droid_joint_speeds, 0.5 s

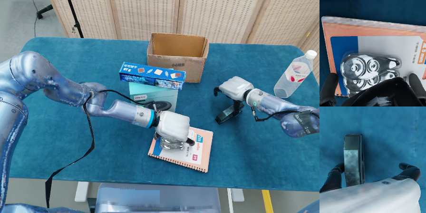R joints 52 -73 0 -78 -69 36 -10, 472 -232 38, -1 0 -100, 84 54 -1, 97, tips 10 73 135, 4 154 141, -8 83 87, -26 81 81, -40 82 67. L joints -79 -94 5 -63 122 50 -6, 315 -36 27, -17 3 -98, -15 -99 0, 103, tips 20 70 131, 30 164 132, 33 87 88, 41 86 64, 54 83 51. Camera 0 0 697, 56 2 -83, 6 -100 1

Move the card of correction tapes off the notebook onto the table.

[0.15, 0.00, 0.06, 0.09, 0.08, -0.14, 0.04, 0.02, 0.000, 0.000, 0.000, 0.000, 0.000, 0.000, 0.000, 0.000, 0.000, 0.000, 0.000, 0.000, 0.000, 0.000, 0.000, -0.01, 0.03, 0.00, -0.03, 0.01, 0.00, 0.00, 0.63, -0.001, 0.023, -0.011, 0.004, -0.026, 0.005, 0.000, 0.000, 0.000, 0.000, 0.000, 0.000, 0.000, 0.000, 0.000]
